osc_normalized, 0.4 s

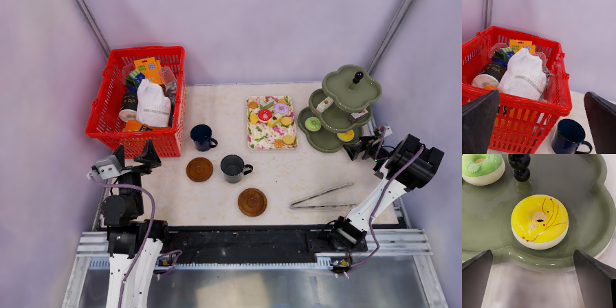R 391 -454 39, 87 45 -18, 45 -89 -5, 83. L 206 323 345, 94 15 31, 7 -97 25, 86. Camera -170 27 954, 49 3 -87, 0 -100 -4

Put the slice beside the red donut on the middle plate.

[-0.260, 0.359, 0.246, 0.024, 0.117, -0.010, -0.94, 0.000, 0.000, 0.000, 0.000, 0.000, 0.000, -1.00]
